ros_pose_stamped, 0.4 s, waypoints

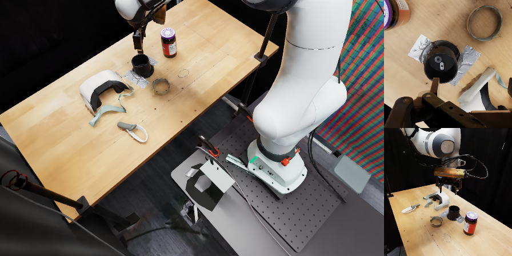R 608 116 202, 4 6 -100, -77 64 1, 87. Camera -88 427 913, 36 -29 -89, -64 -77 -1
pose: {position: {x: 0.6080, y: 0.1157, z: 0.2023}, orientation: {x: -0.422, y: 0.906, z: 0.019, w: 0.033}}
gripper: {position: 0.0873}

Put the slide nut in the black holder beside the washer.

finished: true
